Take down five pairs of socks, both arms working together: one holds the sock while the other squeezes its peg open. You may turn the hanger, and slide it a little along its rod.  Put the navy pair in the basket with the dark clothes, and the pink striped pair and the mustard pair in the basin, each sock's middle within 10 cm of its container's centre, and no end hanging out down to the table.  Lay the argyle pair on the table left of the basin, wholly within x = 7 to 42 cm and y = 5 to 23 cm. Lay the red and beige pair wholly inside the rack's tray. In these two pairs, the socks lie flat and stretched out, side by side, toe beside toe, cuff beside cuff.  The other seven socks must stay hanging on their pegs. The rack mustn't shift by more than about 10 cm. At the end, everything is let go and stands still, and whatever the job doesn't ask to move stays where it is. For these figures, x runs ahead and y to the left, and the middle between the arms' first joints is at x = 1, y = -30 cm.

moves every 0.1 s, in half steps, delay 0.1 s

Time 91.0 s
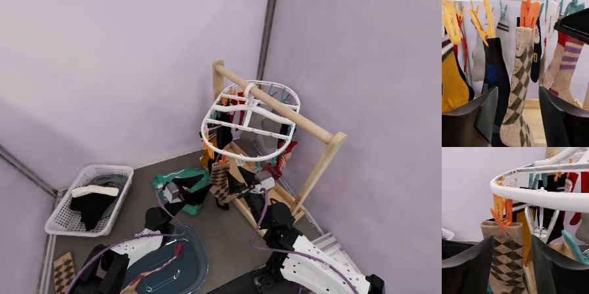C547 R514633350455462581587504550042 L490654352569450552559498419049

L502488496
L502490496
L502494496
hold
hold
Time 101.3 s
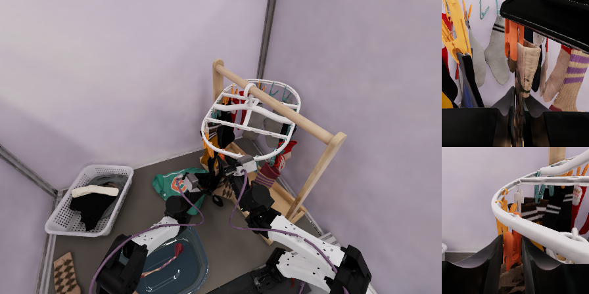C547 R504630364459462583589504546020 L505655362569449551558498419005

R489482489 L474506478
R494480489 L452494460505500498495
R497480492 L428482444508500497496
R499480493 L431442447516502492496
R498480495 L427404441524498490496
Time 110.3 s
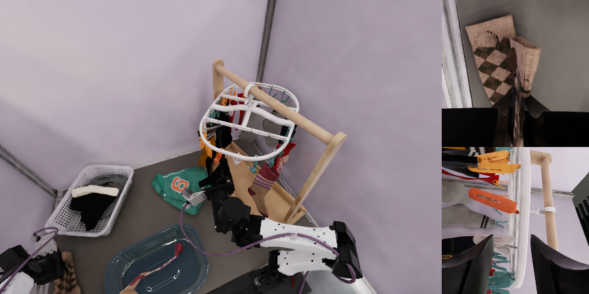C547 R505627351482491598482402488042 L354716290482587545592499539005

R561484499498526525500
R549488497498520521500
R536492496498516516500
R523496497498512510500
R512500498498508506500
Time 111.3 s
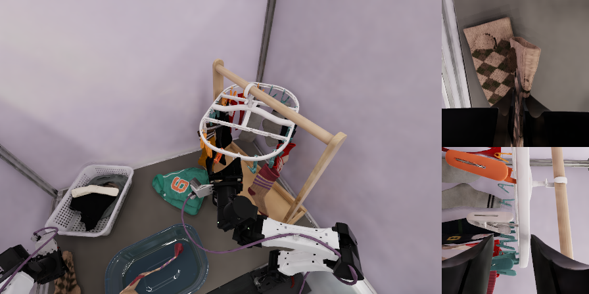C547 R514625351496491600492401491042 L354716291482587546592498539005

R494496500
R496496500
R496496500
R497498501
R496498500
hold
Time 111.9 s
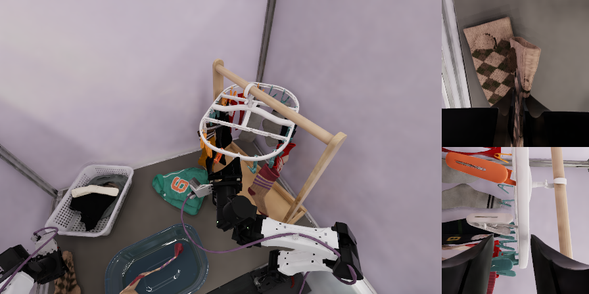C547 R513625351496491600492401491042 L354716291482587546592498539005

hold
R489494511499498497500 L503500499500500500514
R478490521499500497500 L503500499500500500509
R470486531497500497500 L501500498500500500507
R468490536
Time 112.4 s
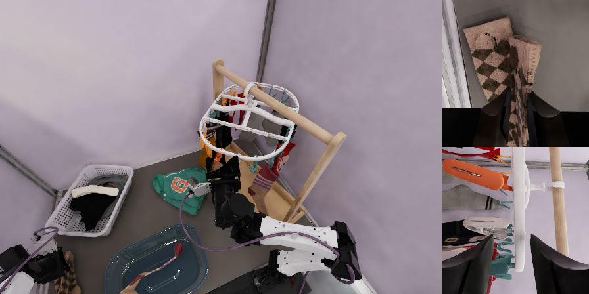C547 R511623353496492600490401491042 L354716291482587546592498539014

R468492536497502497500 L516502504500500500513
R470492535496502498500 L530504510500500500514
R478496526496500498495 L541508517501500498521
R489500515497500501495 L549512518501498498511
R500502504499498502495 L546516519501496498514
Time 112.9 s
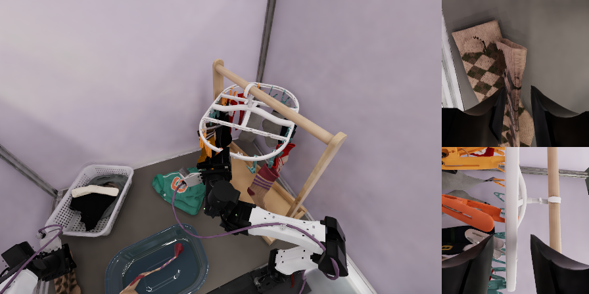C547 R505621359498494600487401494039 L358717293485588546593497537033

R503502503501500503495 L542518524503494499507
R503500503500500504495 L539518527504494500511
R504500502500500504495 L539522527505492498507
R525498491500496506495 L525528517504492500505
R545494480498490506495 L511534509504492502500
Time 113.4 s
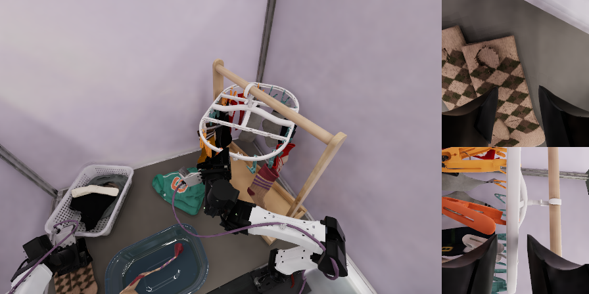C547 R505622359497494600487401494031 L368720299489588547593492537049

R564492470498486506495 L499542502501494503500
R574496468496484505495 L496548498500494504500
R572508473496484500495 L499540497
R562516480493482495495 L500528496
R559522488492482492495 L499490497
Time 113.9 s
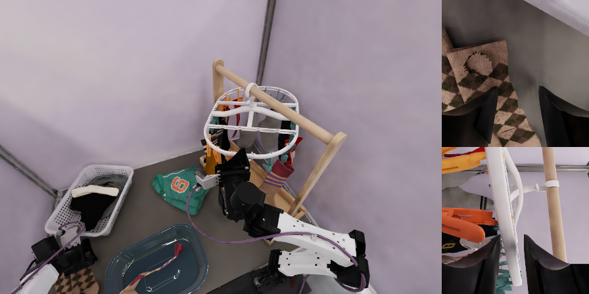C547 R520616353488493599496400493024 L368725300488587548592492538049

R558524491492482492495 L499462497
R532526496493486491495 L490444494
R509528499493490491495 L477426493498496506500
R488528502493494491521 L450438486494494508495
R481528505495496491522 L432462472491490507495
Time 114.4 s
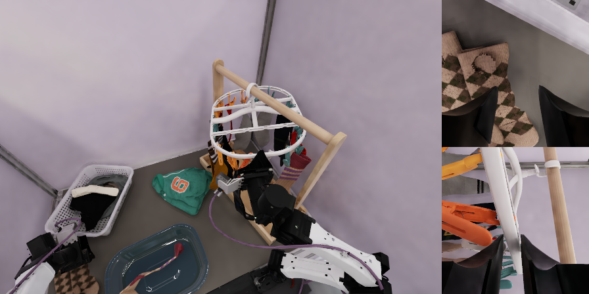C547 R531615351482494598498400493020 L367718301487587548592492539049

R485524505495498491517 L414488458484488506495
R488520504498498495500 L408508455482488508495
R490518502 L427516461482492506495
R494518482498498499500 L428514464482494506495
R499514461497498503500 L420508464484492508495
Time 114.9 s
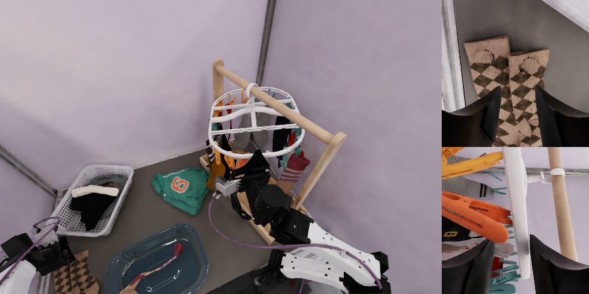C547 R529618352480497598494400495039 L351715297481589542589497546040

R506508455498500506500 L424506469485494509495
R512506455496500516500 L420508464485492509495
R517508464493504523500 L420510463484492508495
R514510471493504523500 L427508467486492507495
R503514471490498530500 L449508472489494506495
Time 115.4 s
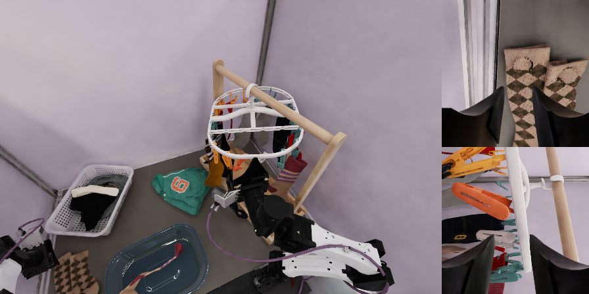C547 R525619343472498596501400498039 L336716293475590536586503551031

R498518473486494538500 L478506476490498502495
R491518470483490547500 L492504484492500503495
R487520469481488551500 L493504486493500501495
R488522471480488552500 L491504485495500502495
R491522475480490552500 L492504488495500502495
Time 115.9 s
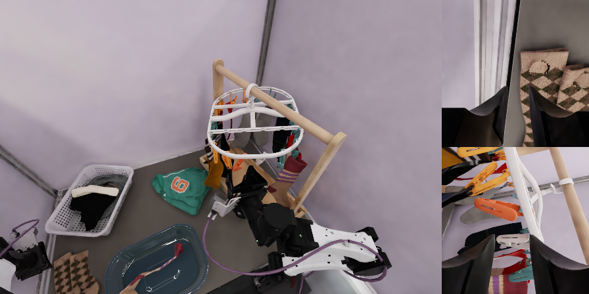C547 R520622338462498592524403508039 L334716292474590534586505551023

R501518483481492555500 L492504488495500502495
R505512487480494559500 L493504491496498500495
R512508492481496561500 L496502494497498501495
R512504492480496563500 L497500497500498500495
R510506491480496563500 L500498500500500500495
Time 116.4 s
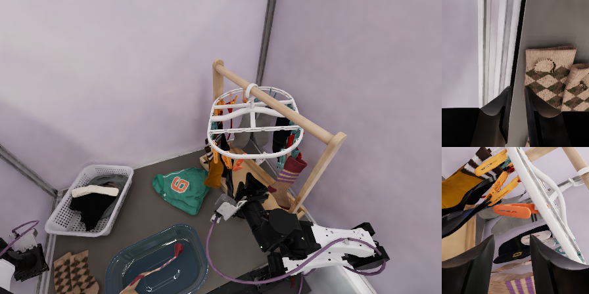C547 R520626335457496590550416520039 L333717290474591532585507552015

R510504491480496563500 L502498501502500501495
R510504491480496563500 L501498503502500501495
R510504491478496562500 L501498503502500501495
R511502494478496562500 L501498503502500501495
R511504494478496562500 L501498503500500500495
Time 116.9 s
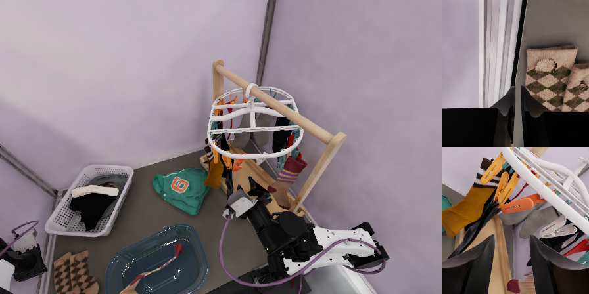C547 R520627334456491589574440530039 L333717290474591532585507552001

R511506494481496561500
R509506493481494561500
R508502490481494561500
R510500491481494561500
R508500492481492561500 L502498501500500500508
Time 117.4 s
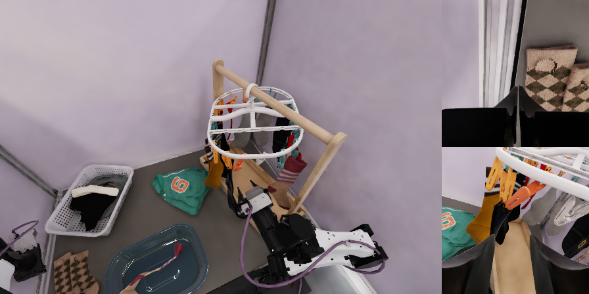C547 R521630333456485589587470539039 L333717290474591532585507552000

R511502494479494561500
R510498496483496545500
R508498497490498530500
R507498499493500517500
R506500500496502509500
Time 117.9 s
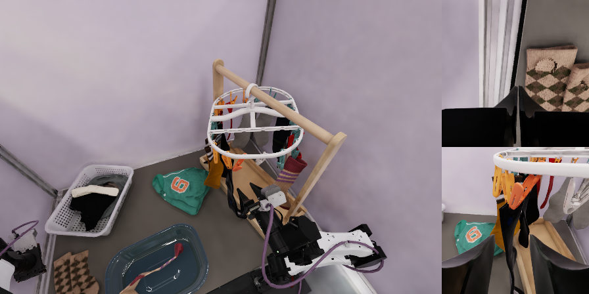C547 R522630332457482588590495543039 L333717290474591532585507552000

R509500499498502506500
R509500499
R508502501
R508502501
R504502502
